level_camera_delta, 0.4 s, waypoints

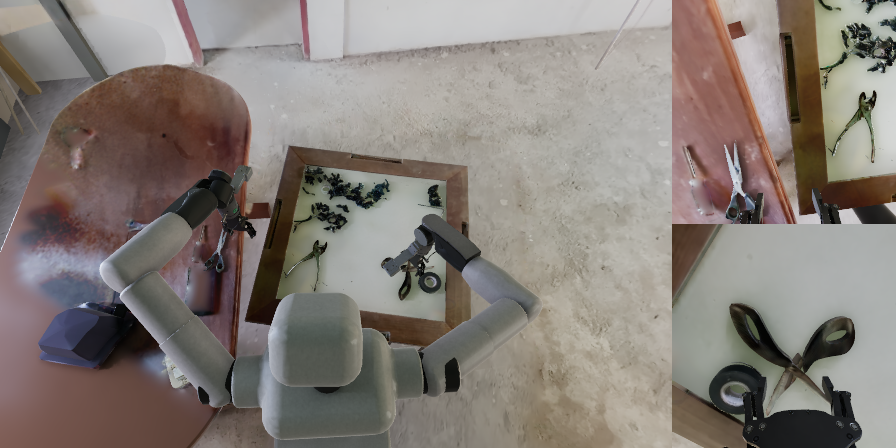R 274 1268 521, -2 100 0, -53 -1 85, 69. L -304 1099 563, 2 100 -1, 98 -2 -22, 62. Camera 1314, 0 88 48, 100 0 0

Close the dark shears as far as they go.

R502499504500495498501 L518485501501503502508
